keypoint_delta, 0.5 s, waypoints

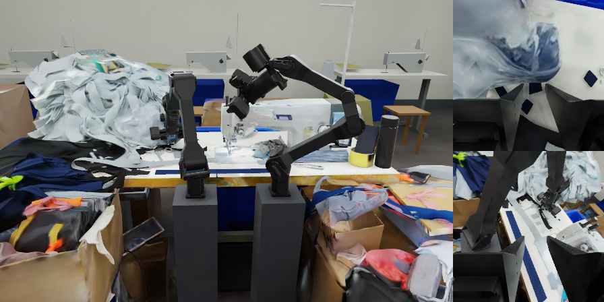R 20 260 1049, -65 61 46, 34 -30 89, 34. L -248 511 1390, -16 86 48, 95 0 31, 32. Camera 525, 0 37 93, 100 -1 0

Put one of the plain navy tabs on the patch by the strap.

R497500501505501504502504496 L501502499477499493523499508
